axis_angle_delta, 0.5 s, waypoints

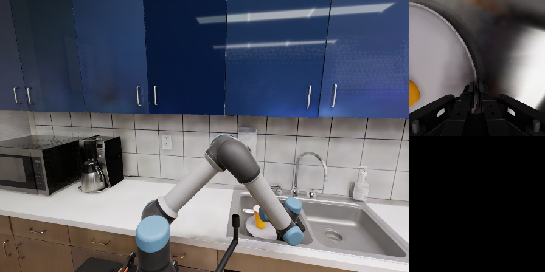R 442 -506 -98, 31 11 -94, -89 -32 -33, 6. Camera -582 -308 681, 96 20 -20, 21 -98 0

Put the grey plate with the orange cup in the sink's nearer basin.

position: -0.9 -0.2 4.9; rotation: 0.70 0.71 0.01 0.1; gripper: 1.7
